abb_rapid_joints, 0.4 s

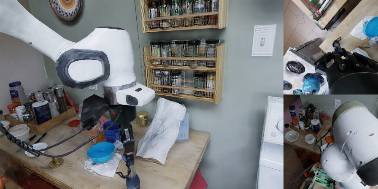R joints -22 -19 -24 -152 -10 135 7, 282 -288 170, 1 0 -100, 72 69 0, 28. Camera -84 -595 521, 78 52 -34, 53 -85 -9
MoveAbsJ [-22.0,-19.2,-24.4,-152.4,-10.2,135.2,7.4], vmax, fine, tool0;
g_MoveTo 27.9;

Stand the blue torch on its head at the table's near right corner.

MoveAbsJ [-21.0,-11.2,-26.2,-151.0,-7.8,141.4,3.5], vmax, fine, tool0;
g_MoveTo 16.0;
